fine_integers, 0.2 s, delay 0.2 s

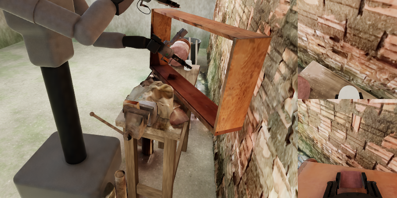R 533 256 398, 74 58 -35, 61 -79 -1, 44. L 629 332 60, 72 36 -59, 45 -89 1, 42. Camera 621 -882 516, -16 85 -50, 98 18 0
53300,25640,39846,-21848,-7411,-15137,4408,62916,33211,5985,-25595,-6161,-13021,4158

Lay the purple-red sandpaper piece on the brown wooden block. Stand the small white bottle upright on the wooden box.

53519,25487,40858,-21777,-7377,-15346,3769,62776,33270,6734,-25552,-6033,-13025,2666
